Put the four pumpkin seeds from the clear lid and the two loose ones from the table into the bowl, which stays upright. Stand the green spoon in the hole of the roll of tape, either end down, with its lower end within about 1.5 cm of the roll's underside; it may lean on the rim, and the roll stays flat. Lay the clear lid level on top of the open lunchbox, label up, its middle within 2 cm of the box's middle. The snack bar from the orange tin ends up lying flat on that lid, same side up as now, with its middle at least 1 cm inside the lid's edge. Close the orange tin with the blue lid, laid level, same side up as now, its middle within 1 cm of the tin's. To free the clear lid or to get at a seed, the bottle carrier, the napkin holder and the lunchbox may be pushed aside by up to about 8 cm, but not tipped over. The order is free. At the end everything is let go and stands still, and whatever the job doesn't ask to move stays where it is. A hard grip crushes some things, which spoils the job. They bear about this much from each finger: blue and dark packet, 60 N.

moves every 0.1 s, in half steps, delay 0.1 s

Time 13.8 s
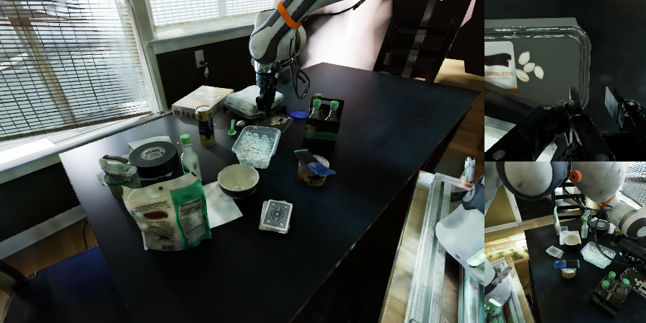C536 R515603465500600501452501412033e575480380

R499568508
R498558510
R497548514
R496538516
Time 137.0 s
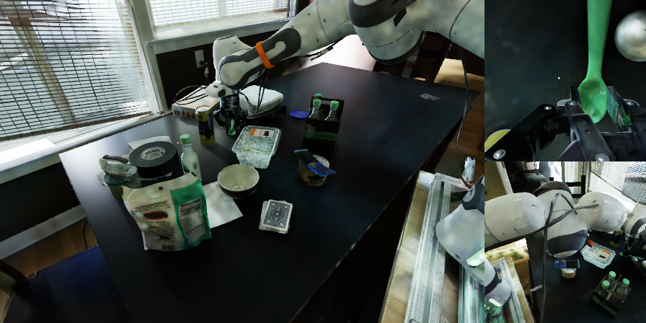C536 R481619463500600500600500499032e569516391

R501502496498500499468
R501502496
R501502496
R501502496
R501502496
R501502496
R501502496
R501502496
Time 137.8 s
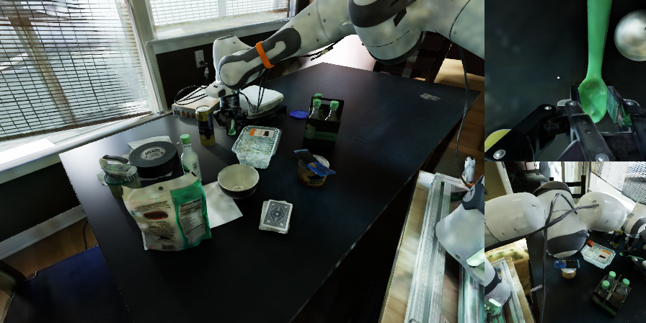C536 R481619463501600500600499499032e570516391

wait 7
R502490490
R502478484
R503454482
R507432483
R509388488501504503490
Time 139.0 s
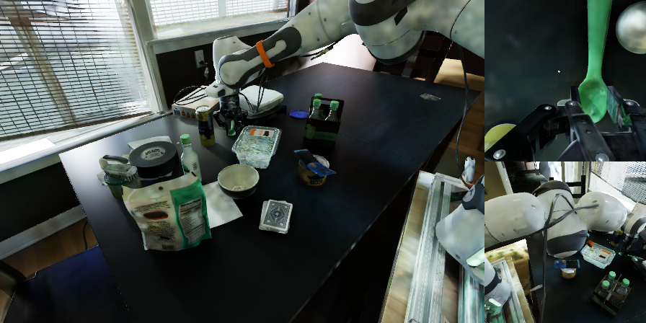C536 R480618460500600498600500499032e571513392

R513348494501508503490
R509326493495522507490
R503322488489534511490
R478340474486542514490
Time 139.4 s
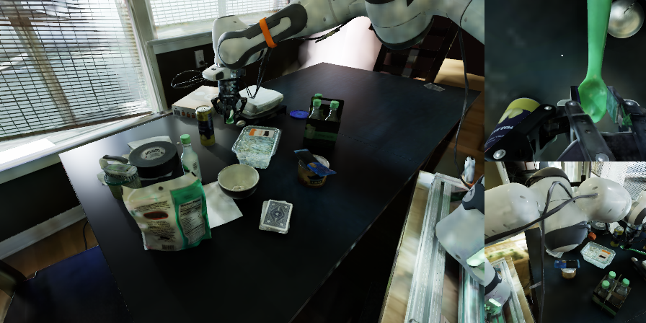C536 R479599460496600495599503490032e574505391

R455360461485546516490
R437396452487544516490
R427422450488540515490
R430440455489536511490
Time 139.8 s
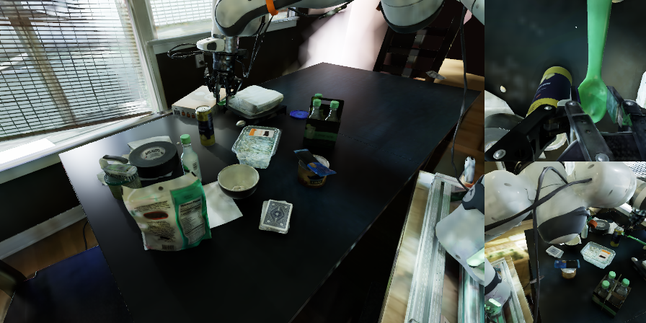C536 R471583453486598487594509468032e575498390

R425446460491536512490
R420442464492536514490
R417438472494536515490
R416436473494536515490
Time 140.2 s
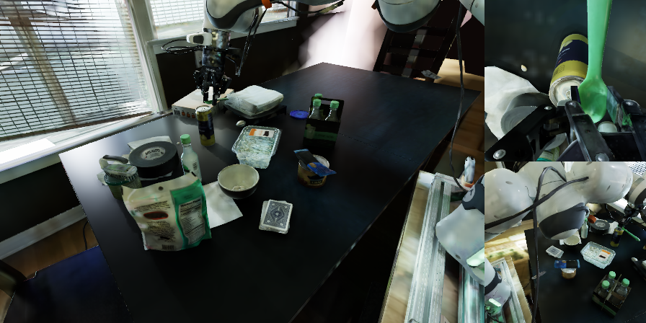C536 R459578444478596482586511450032e572498388

R413434475494536515490
R415436475494536515490
R413434475493536517490
R411434474493536517490
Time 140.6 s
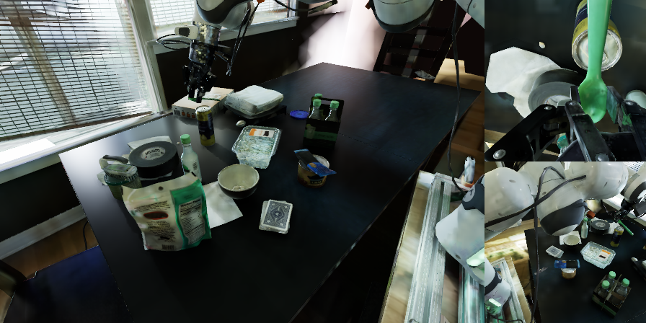C536 R449573439470594481577511437032e569497387

R415436475493536517490
R413442475492536516490
R410446473492536516490
R411450474494536515490
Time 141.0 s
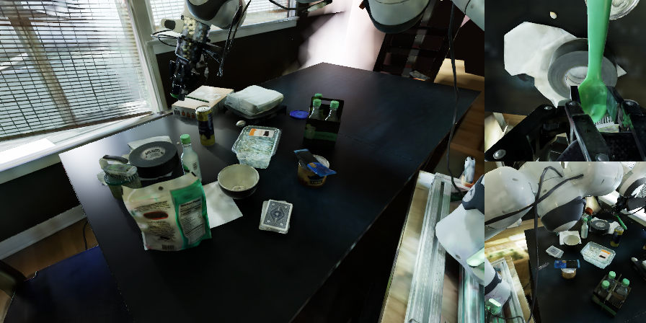C536 R438568432462590480564511424032e566497385

R408464472493536517490
R406476472493538517490
R409488475492536516490
R411506476492538516490
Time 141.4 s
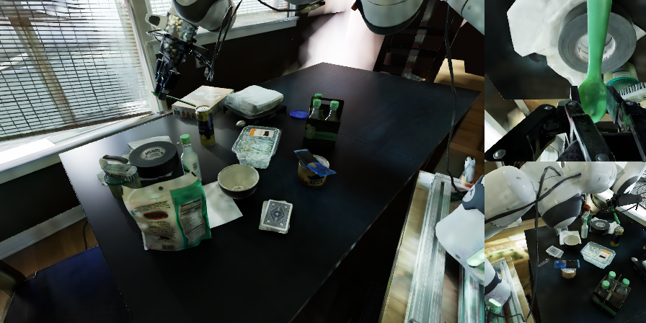C536 R425566425453587482550509414032e562499382

R410516478492538516490
R415520482493538517490
R415524482493536517490
R417524482493536517490
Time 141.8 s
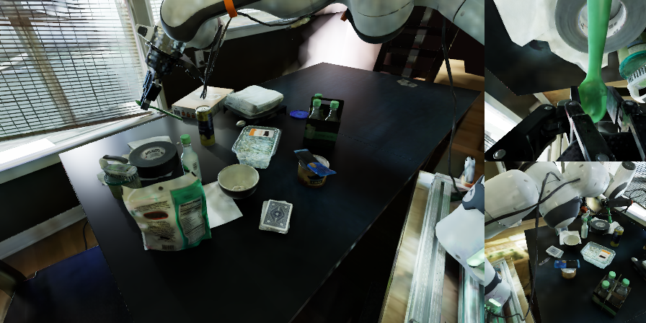C536 R413573418445582486532505405032e556504379

R422520486493534517490
R437508497497528514490
R444502501499524513490
R450494508499522513490
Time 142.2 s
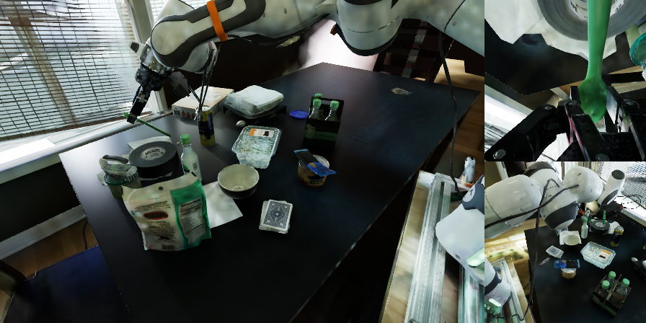C536 R406578414440579488520501402032e552508377

R453492510501520513490
R456490508502518512490
R460490508503516510490
R464486510503514510490
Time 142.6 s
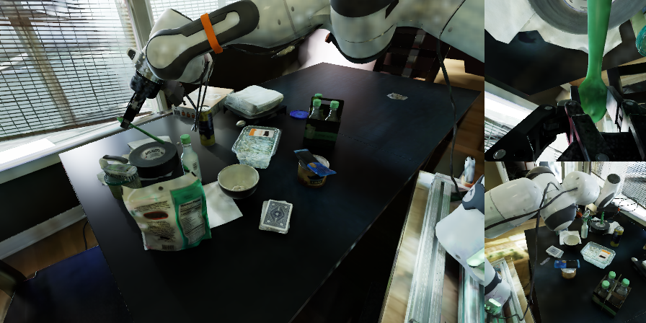C536 R401581412438578491513499401032e549511374

R465484512505512510490
R467482513505512510490
R469482514505512509490
R471482512505510509490
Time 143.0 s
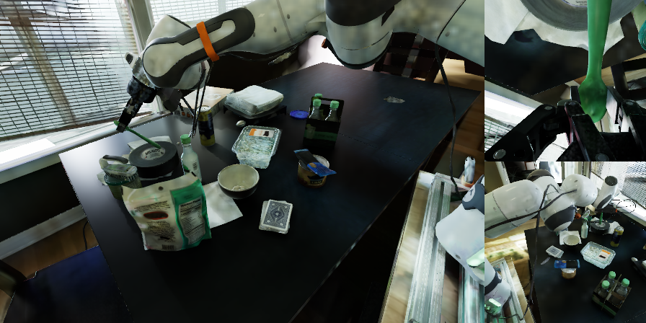C536 R399583411436576492509497400032e547513373

R475478514505508509490
R479474515506506507490
R482472519506506507490
R484472519506506507490
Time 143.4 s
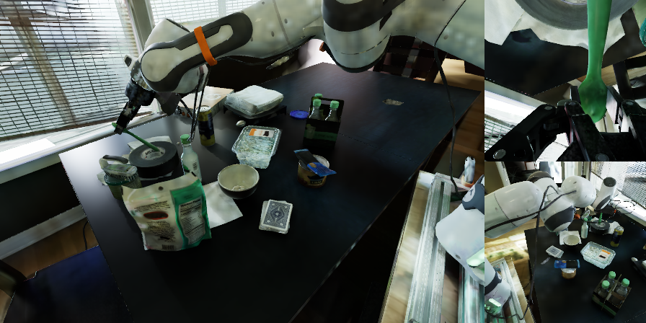C536 R398584411435576493507497400032e546515372

R485472518506504507490
R485472516509504506490
R487476512507502505490
R491484507
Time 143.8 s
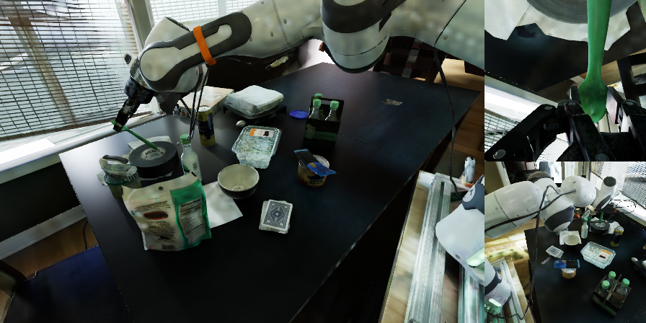C536 R396581412433575496505499400032e546515371

R497490503
R501496503
R504500501
R504500500
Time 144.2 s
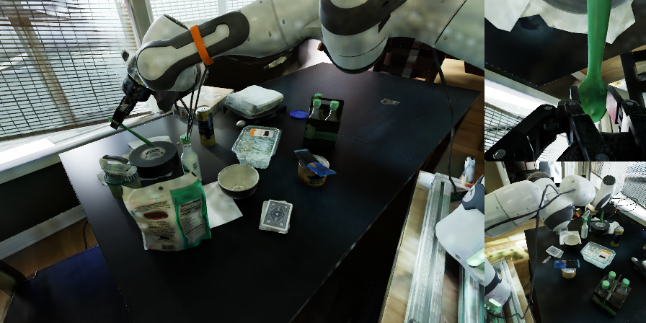C536 R395580413433574497505500400032e545515370

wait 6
R503502497
R503502497
R503502497
R503502499
hold
hold
hold
hold
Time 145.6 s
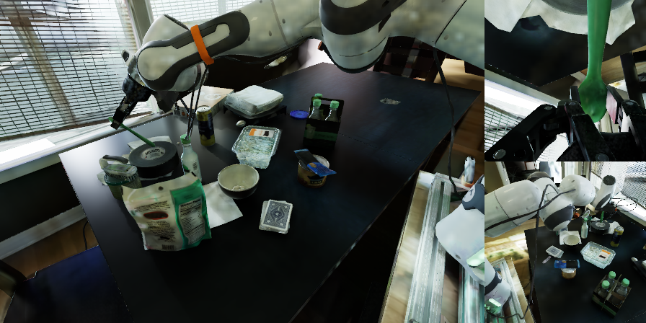C536 R396580413433574497505500400032e545515371

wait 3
R503518499499500497490
R507536498500500496490
R509554499500500494490
R507564503500502494490
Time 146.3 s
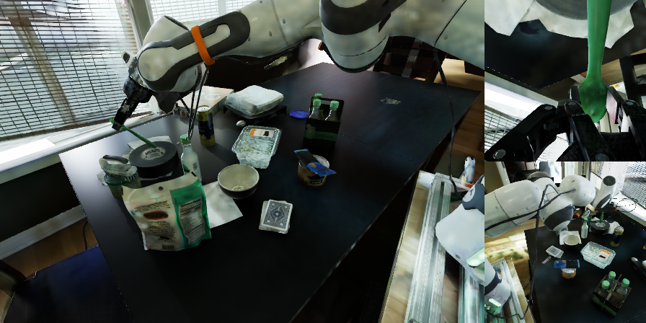C536 R397583412435576496506500400032e545515371

R503552503
R499550504501502496490
R495546502
R493544502503502497490
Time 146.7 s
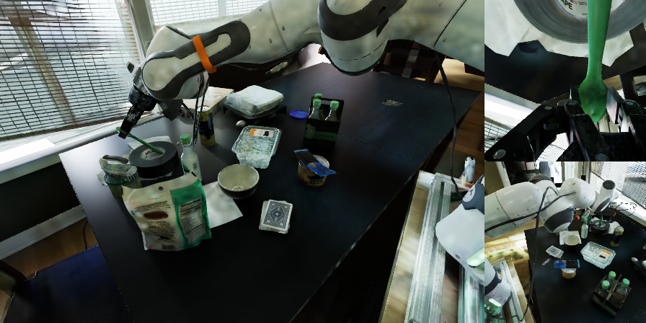C536 R399591412437578496506499400032e545517371

R490534503
R489530506
R488526508
R488526508
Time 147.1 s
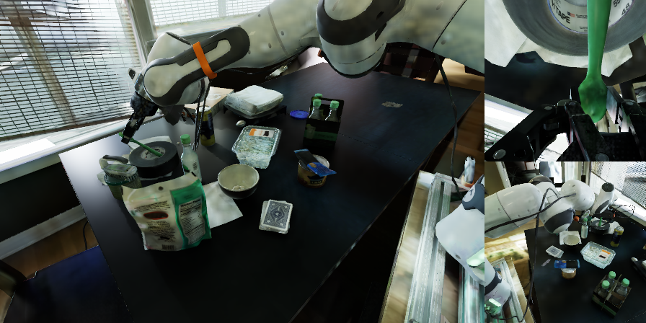C536 R400593412438579495506499400032e545518371

R490528509
R490530509
R492530510
R492530510
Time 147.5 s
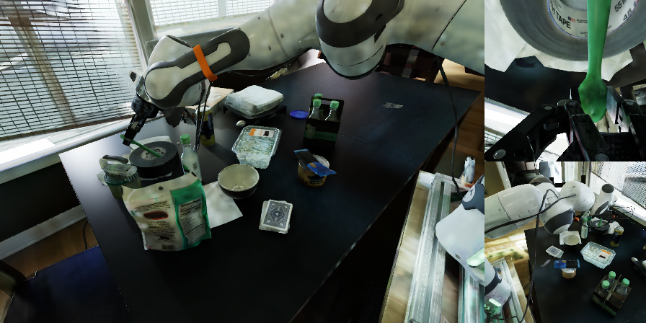C536 R400596412439579495506499400032e545519371

R490526509
R490520509
R488516508
R487514510
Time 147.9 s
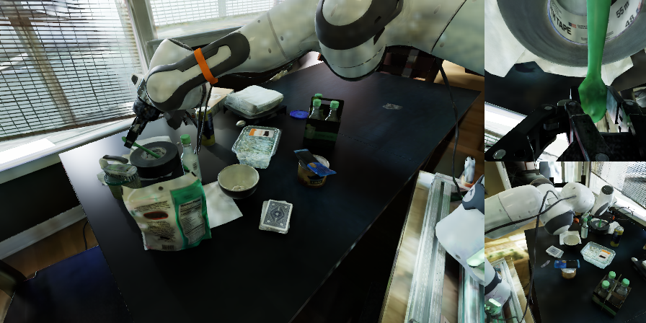C536 R401597412439579495506498400032e545520371

R487512510
R487512510
R487512510
R488506508
R489500506
